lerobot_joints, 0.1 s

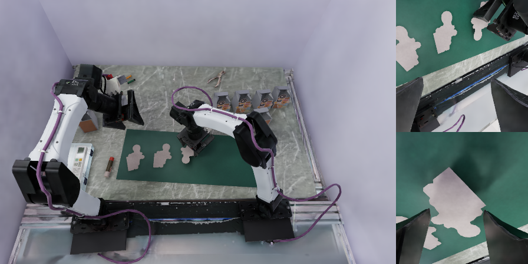R joints 44 119 88 -62 8 92, 264 -36 42, 6 -13 -99, -75 -66 4, 68. L joints -7 88 85 -68 33 -7, 283 176 229, 21 -57 -79, -16 -82 55, 87. Camera -160 24 952, 48 -9 -87, -8 -100 6
{"right_j1.pos": 44.0, "right_j2.pos": 118.9, "right_j3.pos": 87.9, "right_j4.pos": -62.1, "right_j5.pos": 8.0, "right_j6.pos": 92.2, "right_grip.pos": 77, "left_j1.pos": -6.6, "left_j2.pos": 88.1, "left_j3.pos": 85.3, "left_j4.pos": -68.3, "left_j5.pos": 32.7, "left_j6.pos": -7.2, "left_grip.pos": 99}

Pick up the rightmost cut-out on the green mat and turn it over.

{"right_j1.pos": 44.2, "right_j2.pos": 108.5, "right_j3.pos": 80.9, "right_j4.pos": -54.6, "right_j5.pos": 11.5, "right_j6.pos": 85.9, "right_grip.pos": 65, "left_j1.pos": -7.4, "left_j2.pos": 89.7, "left_j3.pos": 86.4, "left_j4.pos": -68.9, "left_j5.pos": 33.3, "left_j6.pos": -9.4, "left_grip.pos": 100}
